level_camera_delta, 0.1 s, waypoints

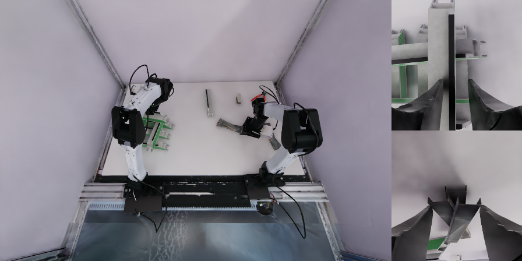R 269 815 461, -7 100 2, -42 -1 -91, 59. L -290 690 523, -76 62 16, 22 1 98, 27. Camera 852, -3 87 49, 100 3 0

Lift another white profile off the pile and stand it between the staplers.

R499504500500500500501 L499504497499501500501
